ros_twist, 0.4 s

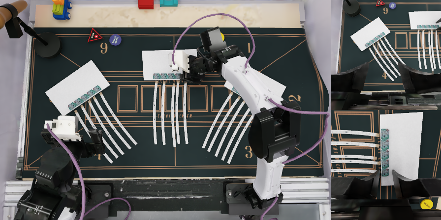R 445 -69 24, 1 65 -76, 100 -2 0, 42. L 222 266 151, 79 -1 -62, -1 -100 1, 93. Camera 209 17 813, 12 -1 -99, -1 -100 1

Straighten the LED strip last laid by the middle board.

right_twist: {linear: {x: -0.033, y: 0.013, z: 0.009}, angular: {x: -0.23, y: 0.14, z: -0.49}}
right_gripper: {position: 0.065}
left_twist: {linear: {x: 0.000, y: 0.000, z: 0.000}, angular: {x: 0.00, y: 0.00, z: 0.00}}
left_gripper: {position: 0.093}
